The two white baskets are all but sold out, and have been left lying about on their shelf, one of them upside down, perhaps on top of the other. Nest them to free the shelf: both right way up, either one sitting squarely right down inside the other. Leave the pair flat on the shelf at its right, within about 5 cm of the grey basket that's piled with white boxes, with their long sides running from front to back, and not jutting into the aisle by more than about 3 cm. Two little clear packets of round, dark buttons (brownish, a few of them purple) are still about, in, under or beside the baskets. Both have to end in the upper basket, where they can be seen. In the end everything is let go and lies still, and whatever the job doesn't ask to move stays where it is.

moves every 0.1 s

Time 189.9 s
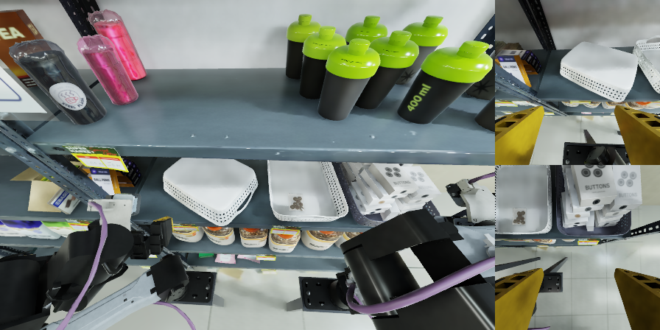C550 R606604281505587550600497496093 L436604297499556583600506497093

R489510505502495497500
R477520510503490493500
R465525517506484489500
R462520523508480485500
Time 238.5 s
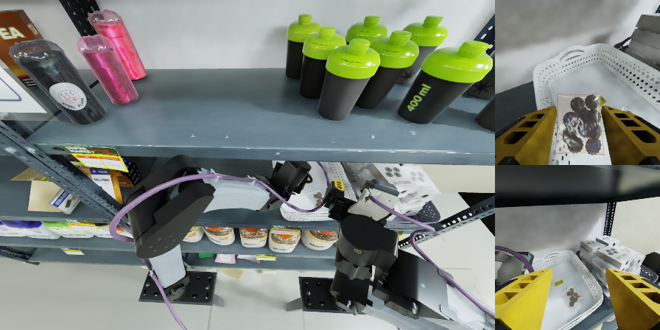C550 R566595306542501591591504458069 L541631350536550579589508455057

L508539503488483510500
L508533503491484507500
L508521504494486504500
L505525502494487505500
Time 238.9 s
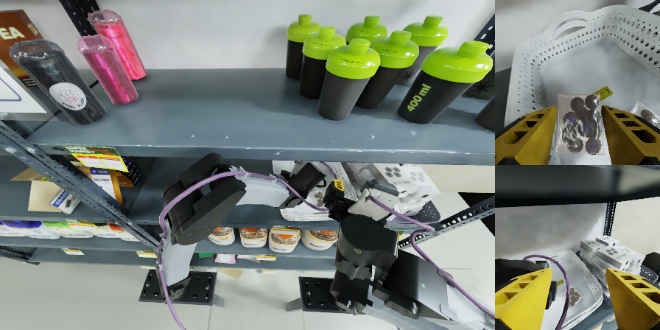C550 R566595306542501591591504458069 L544644350522563575592512463057

L501517502496490504500
L501500504501492501500
L501489505503494499516
L502489505504495499516
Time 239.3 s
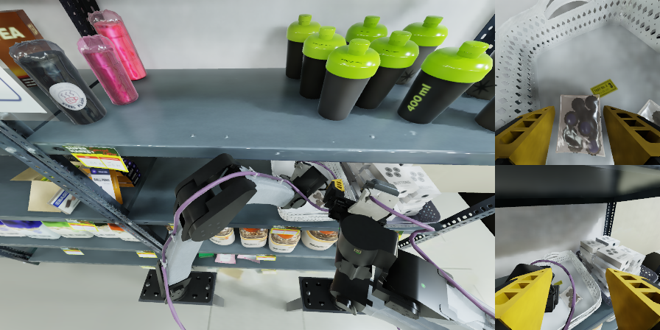C550 R566595306542501591591504458069 L543649349517567572593514466067

L502489505504495499510
L503488506504496499500
L503489506504496498500
L504491505504498498500
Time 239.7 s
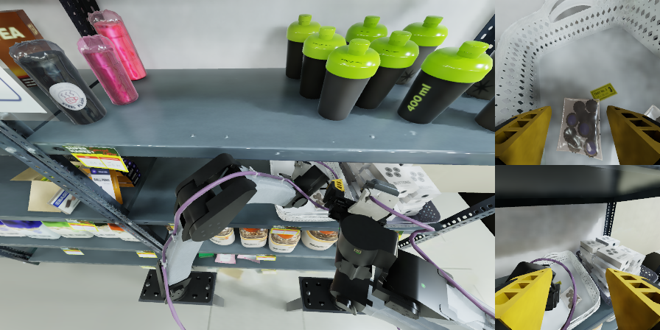C550 R566595306542501591591504458069 L543647350514566574594515469072

L504493503503499498500
L504496501
L500479502506503495500
L494463503509507492500
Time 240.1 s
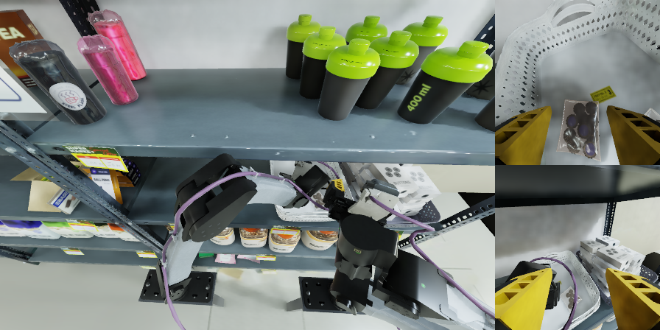C550 R566595306542501591591504458069 L543647350514564576594515470072

L487444503514510488500
L484423503518513485500
L484422502521514482500
L483434498523515483500
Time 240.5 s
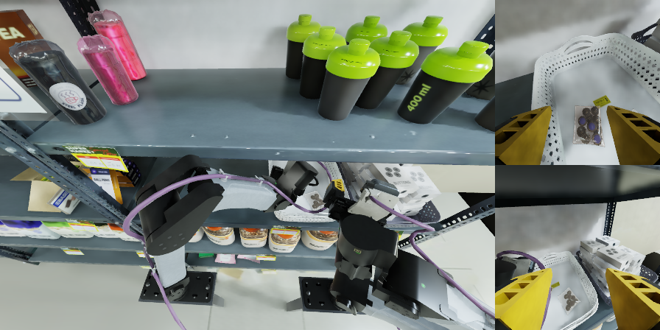C550 R566595306542501591591504458069 L538633350525553581593510465072

L476457480520512489500
L470471466518510493500
L463474459512505500500
L460473457507501504500
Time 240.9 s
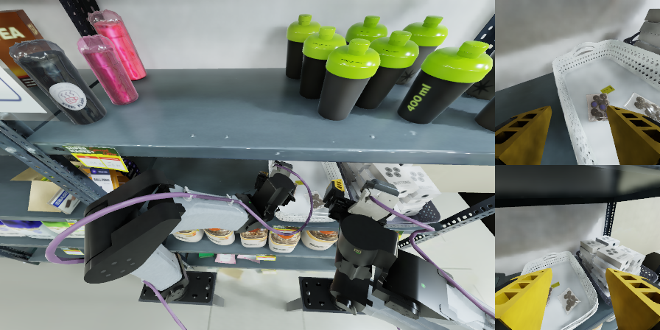C550 R566595306542501591591504458069 L525627340532541585591513460072

L459472464502497508500
L451485469497495514500
L444503472491494520500
L439516471487494523500
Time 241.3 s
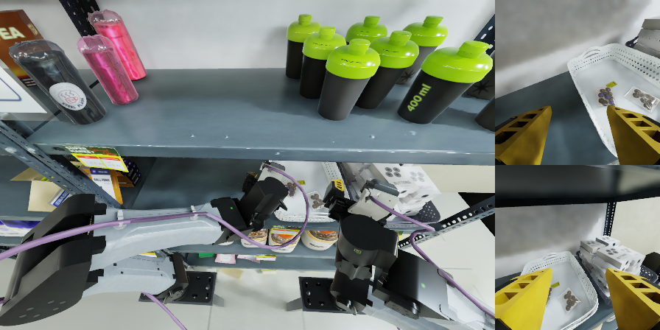C550 R566595306542501591591504458069 L513618332525543587591521463072

L436521471484495525500
L434519471483495525500
L433516471482495524500
L432511471482494523500
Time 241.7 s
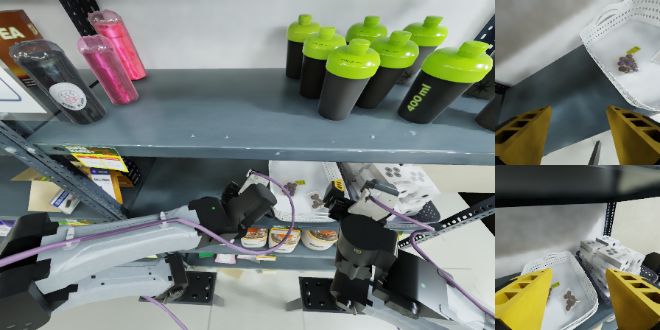C550 R566595306542501591591504458069 L496623324509559580585537463072

L433507472482494521500
L435507471482495520500
L440507470482496518500
L447507470482497515500
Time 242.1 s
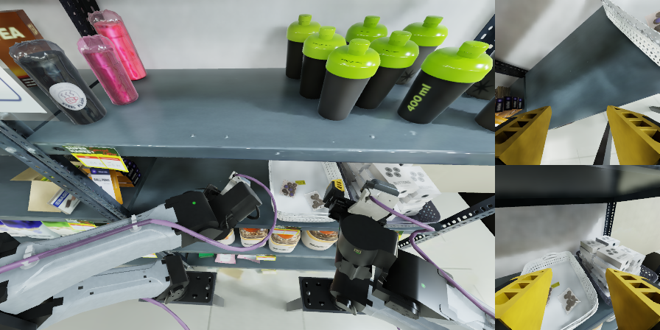C550 R566595306542501591591504458069 L478623319491569572579549463072

L455506472484497512500
L461505474485497510500
L473505479489499506500
L483504485492499503500
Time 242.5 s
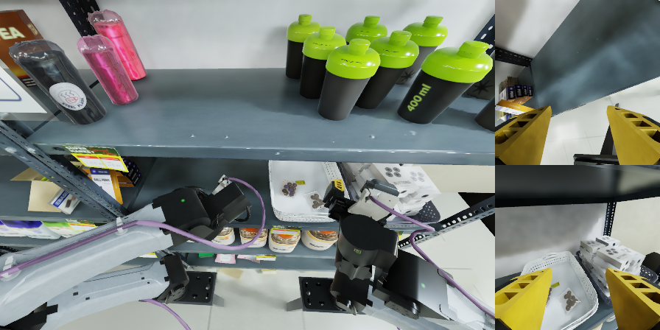C550 R566595306542501591591504458069 L469624314481573565575554461072

L490503489494500500500
L493503491495500499500
L495502492496500498500
L495502493496500498500
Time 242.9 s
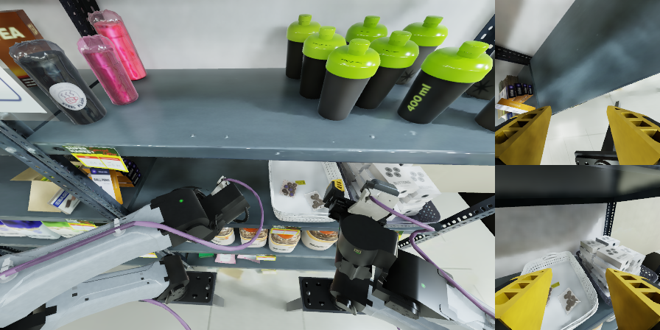C550 R566595306542501591591504458069 L467624313481575564574553460072

L496501494497500498500
L497502496
L499502497
hold
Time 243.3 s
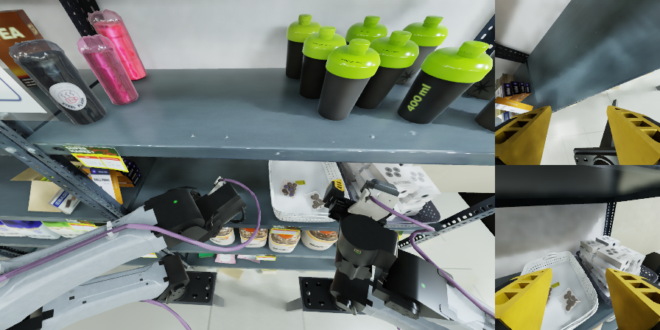C550 R566595306542501591591504458069 L467624312482576562576551459072

hold
hold
hold
hold
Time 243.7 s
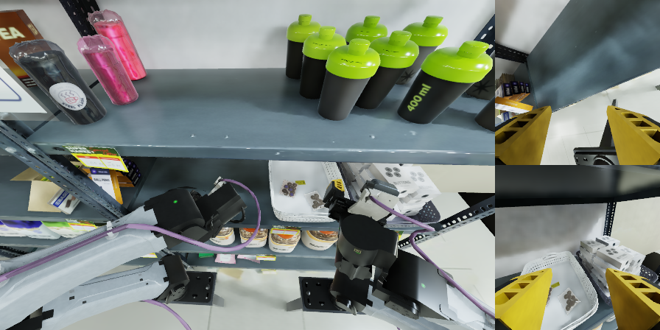C550 R566595306542501591591504458069 L467624312482577562576551459072

hold
hold
hold
hold
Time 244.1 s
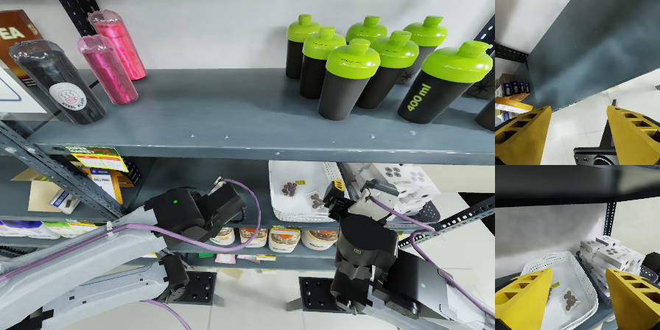C550 R566595306542501591591504458069 L467624312482577562576551459072

hold
hold
hold
hold
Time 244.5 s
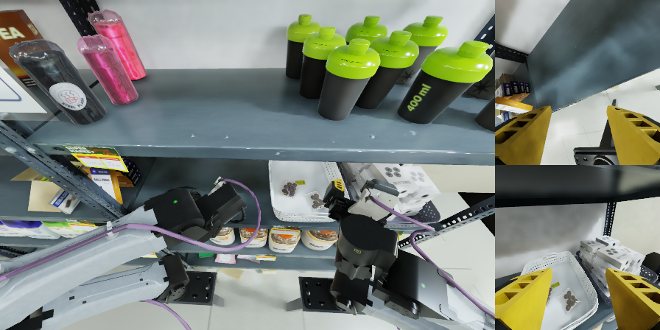C550 R566595306542501591591504458069 L467624312482577562576551459072

done
